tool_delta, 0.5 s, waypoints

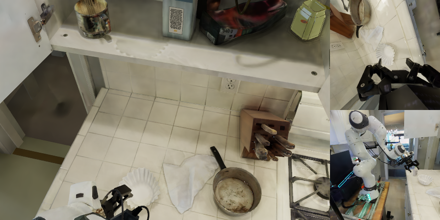R -128 858 323, 33 82 48, -53 58 -62, 87. Camera 985, 0 78 63, 100 0 0

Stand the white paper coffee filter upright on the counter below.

R496504502498500499501
